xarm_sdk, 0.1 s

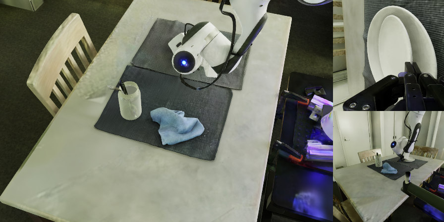R 568 -181 50, 7 -79 -61, -7 60 -80, 4. Camera 344 826 977, 20 -59 -78, -95 -33 0
arm.set_servo_cartesian([567.8, -181.2, 50.4, -127.2, -0.8, -174.2])
arm.set_gripper_position(42)

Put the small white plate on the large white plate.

arm.set_servo_cartesian([578.9, -181.5, 38.4, -127.0, 0.0, -173.3])
arm.set_gripper_position(0)
